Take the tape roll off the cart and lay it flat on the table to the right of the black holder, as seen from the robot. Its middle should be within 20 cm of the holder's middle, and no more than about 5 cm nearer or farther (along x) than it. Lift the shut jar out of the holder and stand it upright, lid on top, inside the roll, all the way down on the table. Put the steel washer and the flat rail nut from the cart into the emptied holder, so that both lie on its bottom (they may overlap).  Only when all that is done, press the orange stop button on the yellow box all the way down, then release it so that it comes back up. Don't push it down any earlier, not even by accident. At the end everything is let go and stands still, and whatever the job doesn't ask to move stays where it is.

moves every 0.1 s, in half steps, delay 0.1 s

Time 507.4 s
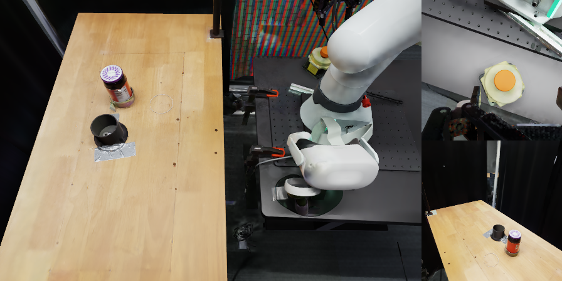C562 R601651430512590458404499471088e611522361

hold
hold
hold
hold
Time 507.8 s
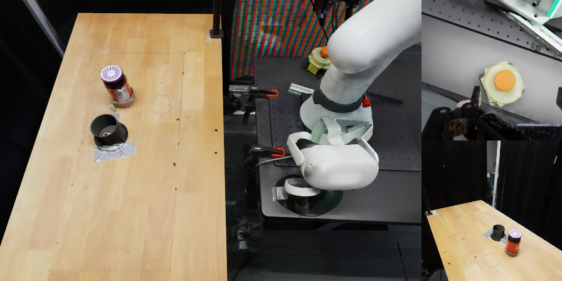C562 R601651430512590458404499471088e611522361

hold
hold
hold
hold
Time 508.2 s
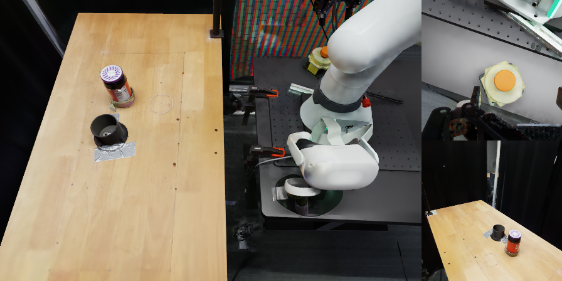C562 R601651430512590458404499471088e611522361

hold
hold
hold
hold
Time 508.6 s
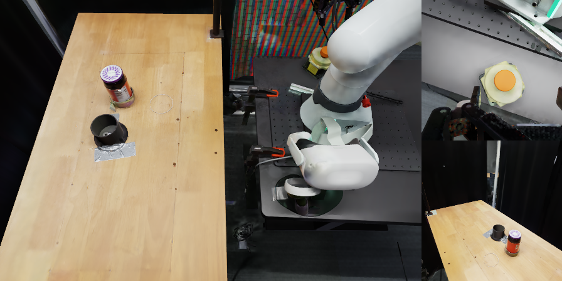C562 R601651430512590458404499471088e611522361

done
